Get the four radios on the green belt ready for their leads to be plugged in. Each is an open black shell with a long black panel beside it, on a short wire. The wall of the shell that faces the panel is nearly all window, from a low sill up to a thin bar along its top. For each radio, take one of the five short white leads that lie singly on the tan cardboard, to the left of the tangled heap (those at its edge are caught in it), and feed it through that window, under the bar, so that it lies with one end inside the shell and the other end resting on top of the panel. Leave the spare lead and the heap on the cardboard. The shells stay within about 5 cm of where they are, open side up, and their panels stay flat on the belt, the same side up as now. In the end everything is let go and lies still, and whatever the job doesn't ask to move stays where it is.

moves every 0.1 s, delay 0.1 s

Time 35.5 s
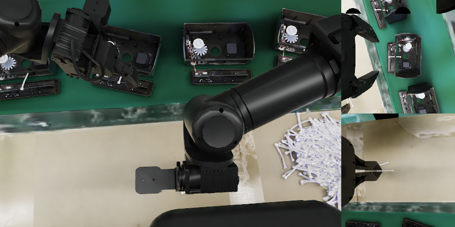C575 R511685257499600500496500600004e574598291 L458674315501600500598499478108e400585264

L499495497
L499496498
L500498500
hold
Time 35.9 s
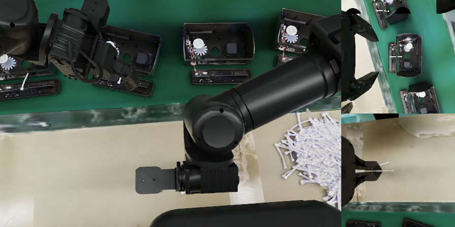C575 R511685257499600500496500600004e575598291 L458673314501600500598499478108e399585263

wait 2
R503497510500506500497
R507493518500513500497
R509491525501517500497
R510491525501518500497
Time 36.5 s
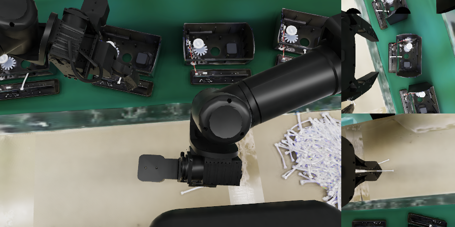C575 R513684261499600500507500600004e579596291 L458673314501600500598499478108e399585263

R510491525500518500497
R510491526500518500497
R509492527501518500497
R509493526500518500497
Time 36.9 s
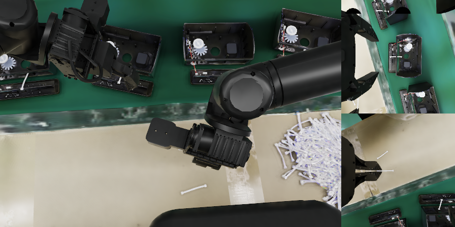C575 R518680271500600500532500595004e588593290 L458673314501600500598499478108e399585263

R510494525500518500497
R510495526501518500497
R510496525500518500497
R510496525500518500497
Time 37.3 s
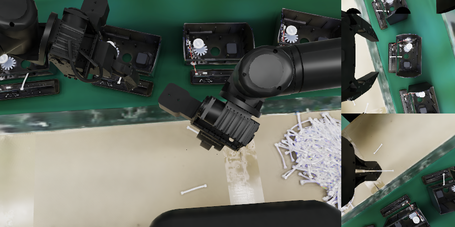C575 R522678281500600500558500581004e596590287 L458673314501600500598499478108e399585263

R510497526500518500497
R510498525500518500497
R510499525501518500497
R510499525501518500497
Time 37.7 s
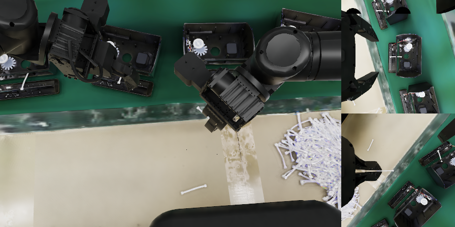C575 R526677291500600501577499564004e602590285 L458673314501600500598499478108e399585263

R510500524500518500497
R510500524500518501497
R510501524500518501497
R510501524499518500497
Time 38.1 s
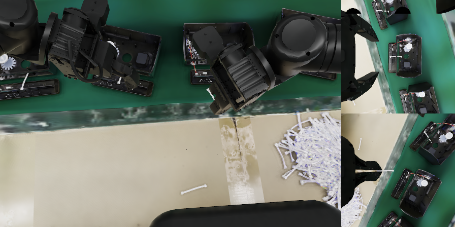C575 R530677300500600501589500545004e605589283 L458673314501600500598499478108e399585263

R506501514499511500497
R505501512500509500497
R506502513500511500497e502495500
R506501514500511500497e502495500
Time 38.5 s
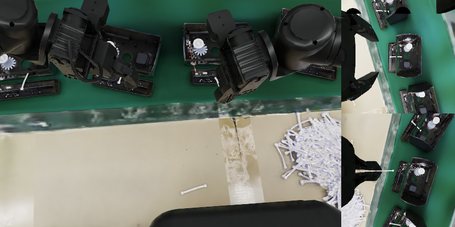C575 R533677307500600501597500526004e607589282 L458673314501600500598499478108e399585263

R504500509500506500497
R503500507500505500497
R503500508500506500497
R504501508500505500497
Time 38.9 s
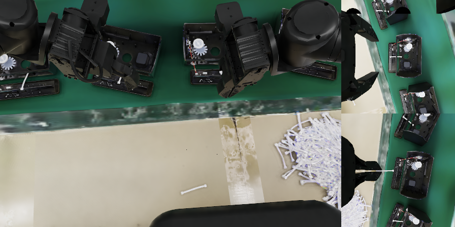C575 R534677311500600501598500517004e608588282 L458673314501600500598499478108e399585263

R503501507500505500497
R502501506500505500497
R502501506499505500497
R502501506499505500497
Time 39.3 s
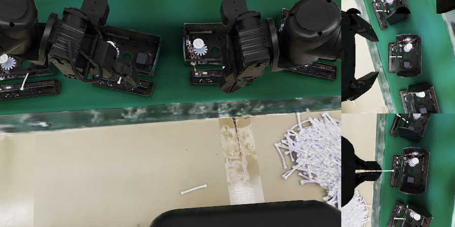C575 R536677313500600501599499512004e608588282 L458673314501600500598499478108e399585263

R501500504
hold
hold
hold
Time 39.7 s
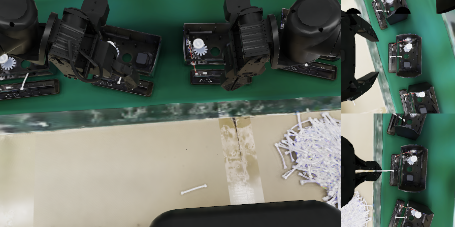C575 R536677315501600501600499508004e607589282 L458673314501600500598499478108e399585263

R495510502500502501497
R492519505500504501497
R490524508500504500497
R490525511500504500497
R493519516
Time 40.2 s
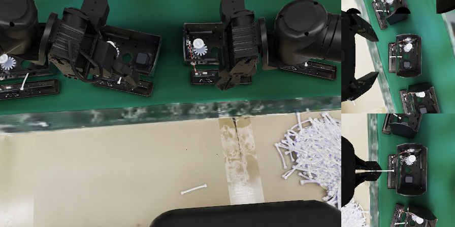C575 R533684318500600501600500503004e604591284 L458673314501600500598499478108e399585263

R498513520
R499507522
R500505522
R500503513500501500518e493507502
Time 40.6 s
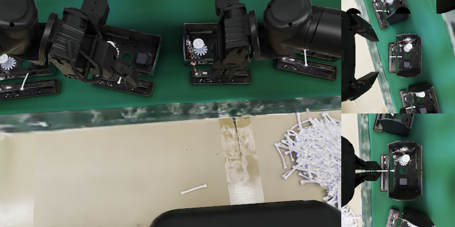C575 R531689326500600501600500502004e598594286 L458673314501600500598499478108e399585263

R500501505500501500518e499506499
R499502499499500501515
R501501500500500500506
hold
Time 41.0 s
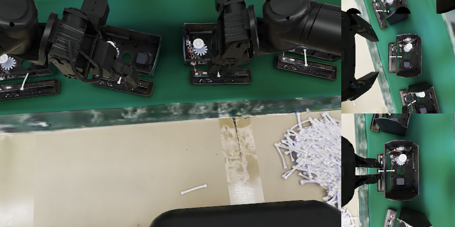C575 R532689328500600501600500501020e597595287 L458673314501600500598499478108e399585263

hold
hold
hold
R500491498
R500483495
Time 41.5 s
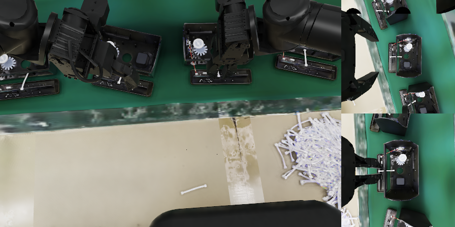C575 R532689327500600501600500501020e598594286 L458673314501600500598499478108e399585263

R499472488500500501540
R499465482500500501540
R499468482501499500540
R499473484501499500540
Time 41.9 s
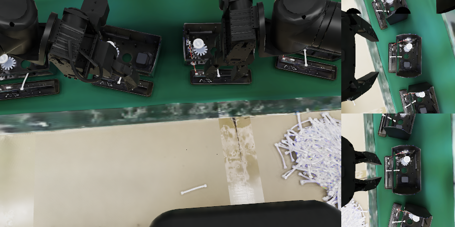C575 R532677321500600501600500501059e602591285 L458673314501600500598499478108e399585263

R499485490500500501540
R499494498501500501537
R500498501501500500523
R499499501500500500511
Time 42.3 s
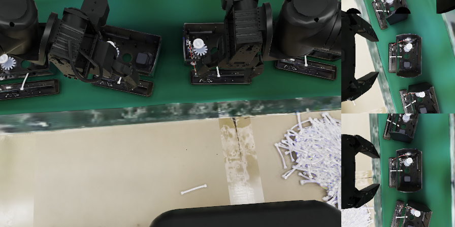C575 R532674318499600501600501501100e605589284 L458673314501600500598499478108e399585263

hold
hold
hold
hold
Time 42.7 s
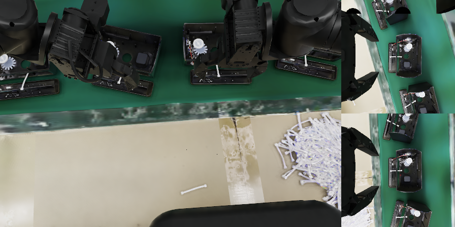C575 R532673318499600501600501501108e605589284 L458673314501600500598499478108e399585263

hold
hold
hold
hold
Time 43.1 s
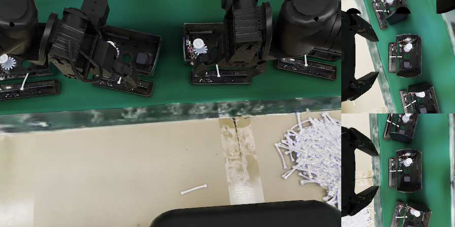C575 R532673318499600501600501501108e605589284 L458673314501600500598499478108e399585263

hold
hold
hold
hold
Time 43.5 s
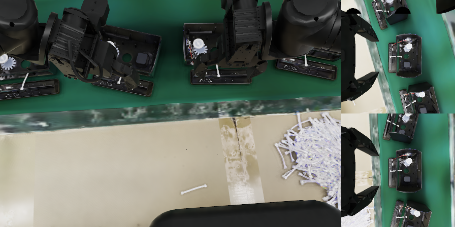C575 R532673318499600501600501501108e605589284 L458673314501600500598499478108e399585263

hold
hold
hold
hold
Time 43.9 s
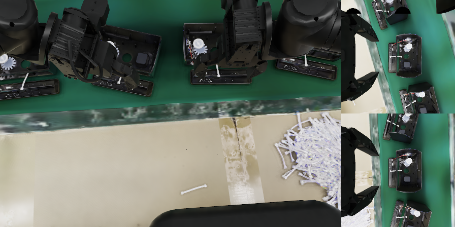C575 R532673318499600501600501501108e605589284 L458673314501600500598499478108e399585263

done
